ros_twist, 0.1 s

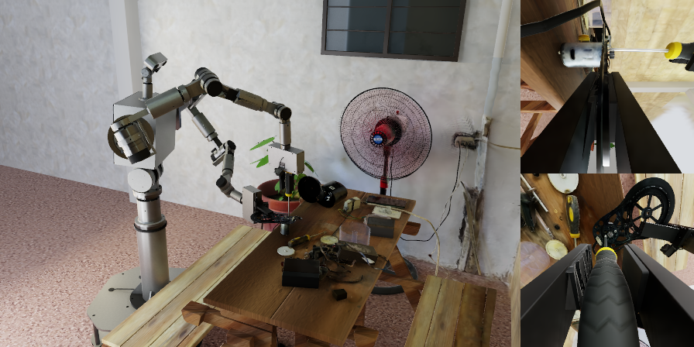R 534 -162 209, 4 9 -100, -79 61 2, 30. L 460 -107 65, 67 -74 1, 0 1 100, 7. Camera 617 -1835 875, -10 93 -34, 99 11 0

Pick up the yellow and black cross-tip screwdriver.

right_twist: {linear: {x: 0.000, y: 0.000, z: 0.000}, angular: {x: 0.00, y: 0.00, z: 0.00}}
right_gripper: {position: 0.000}
left_twist: {linear: {x: 0.000, y: 0.000, z: 0.000}, angular: {x: 0.00, y: 0.00, z: 0.00}}
left_gripper: {position: 0.000}
